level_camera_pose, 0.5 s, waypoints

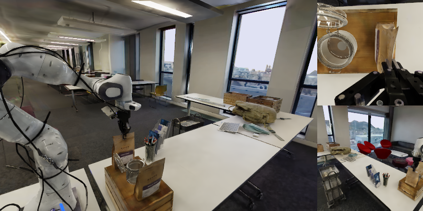R -180 393 779, -1 100 -2, -57 1 82, 5. Camera 717, 1 26 97, 100 -3 0
R455598445499600498443501582005

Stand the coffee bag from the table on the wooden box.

R458601443502600497442503582000
